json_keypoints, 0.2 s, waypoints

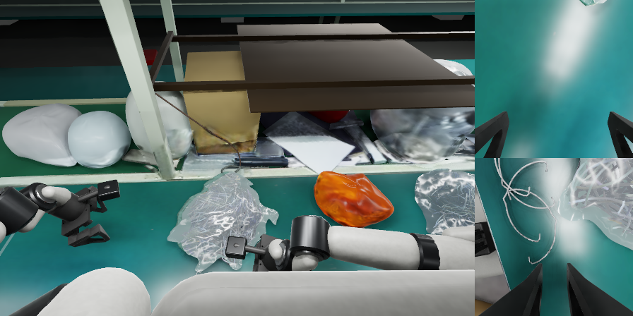R 273 2 58, 7 29 -95, 98 -18 2, 22. L 369 401 118, 13 -28 -95, -91 -42 0, 89. Base. Camera 63 59 672, 70 -1 -71, -1 -100 0
{"right": {"points": [264.4, -33.6, 172.2, 252.4, 5.5, 57.5, 293.3, -2.1, 58.1]}, "left": {"points": [353.4, 435.4, 232.2, 320.0, 378.4, 118.1, 418.8, 424.4, 118.3]}, "base": [0.0, 0.0, 0.000]}

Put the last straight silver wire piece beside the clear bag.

{"right": {"points": [277.7, -85.2, 177.1, 271.7, -42.6, 63.1, 312.2, -55.0, 64.2]}, "left": {"points": [353.4, 435.4, 232.1, 320.0, 378.4, 118.1, 418.8, 424.4, 118.2]}}
